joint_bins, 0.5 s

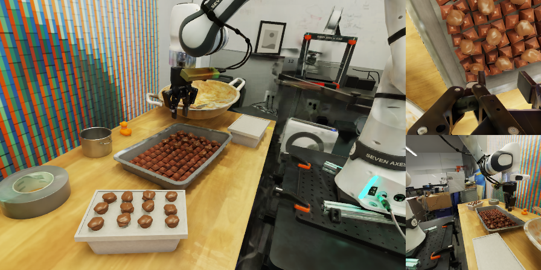R joints -3 23 4 -117 -2 141 23, 598 6 116, 0 0 -100, 36 93 0, 40. Camera 213 680 414, 35 -83 -43, -90 -43 9

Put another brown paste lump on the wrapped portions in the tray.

143 111 132 111 128 126 155 122
